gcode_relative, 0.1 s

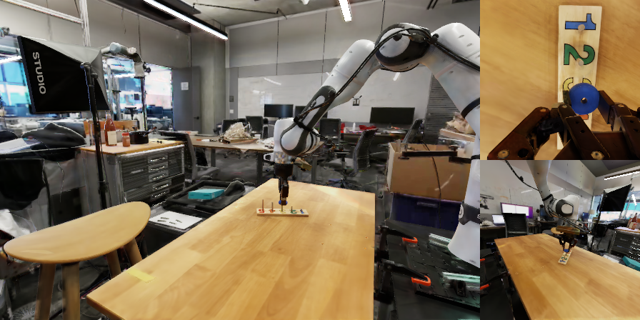R 596 -110 59, -2 0 -100, -47 88 1, 38. Camera 263 828 432, 49 -85 -20, -86 -50 1

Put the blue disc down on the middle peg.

G91 G1 X0.0 Y0.0 Z0.0 A0.0 B0.0 C0.0 S0.0
